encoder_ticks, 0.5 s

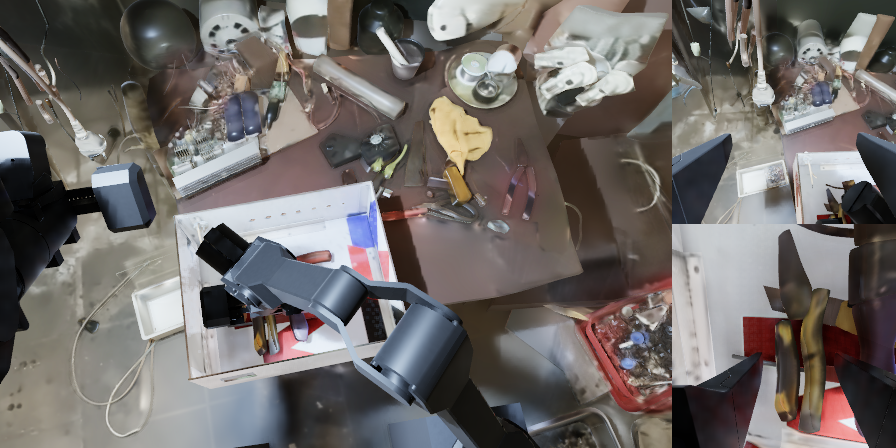R joints 45 124 72 -27 -5 42, 278 78 40, 7 18 -98, 7 -98 -17, 50. L joints 1 70 74 -43 1 -1, 355 222 391, 78 -1 -63, 1 -100 3, 86. Camera 67 -21 866, 39 -5 -92, -14 -99 0
2562,3464,2865,1740,1997,2523,50,2058,2845,2891,1556,2060,2036,86

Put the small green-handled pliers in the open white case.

2491,3375,2974,1518,2018,2502,51,2058,2845,2891,1556,2060,2036,86
